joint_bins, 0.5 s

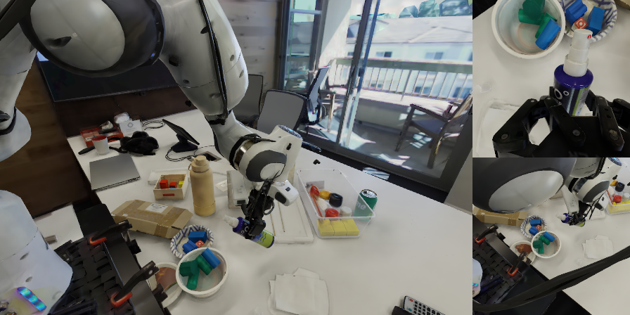R joints -45 45 27 -113 -20 135 29, 502 -126 124, -24 21 -95, 58 82 3, 50. Camera 134 -514 655, 58 68 -46, 75 -66 -2

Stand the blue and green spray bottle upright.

110 159 132 175 173 67 115 28
